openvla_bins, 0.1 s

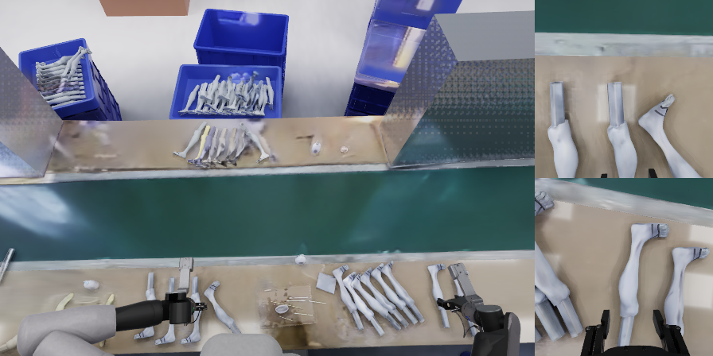R 639 428 1145, 9 16 98, 98 -18 -6, 51. L -258 459 1155, -2 38 92, 100 -5 4, 50. Camera 1309, 1 -49 -87

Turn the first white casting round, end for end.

128 128 128 128 128 128 185 128 125 123 127 142 154 182
